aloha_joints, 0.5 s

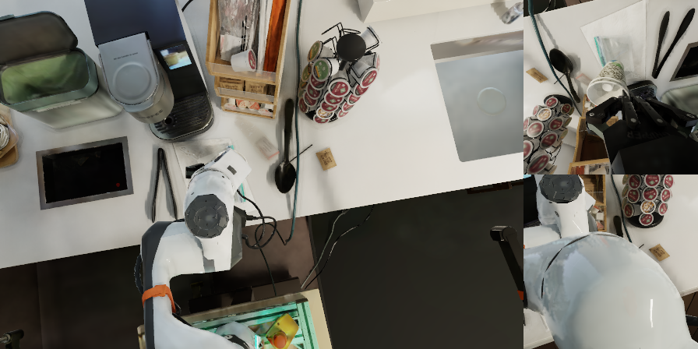R joints 8 -18 -17 -148 -2 155 4, 516 -70 183, 40 1 -92, 21 97 10, 8. Camera 355 -159 1028, 13 -3 -99, -20 -98 0
[0.138, -0.309, -0.297, -2.578, -0.027, 2.710, 0.072, 0.09]

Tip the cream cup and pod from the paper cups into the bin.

[0.709, -0.366, -0.605, -2.611, 0.814, 2.799, -0.332, 0.09]
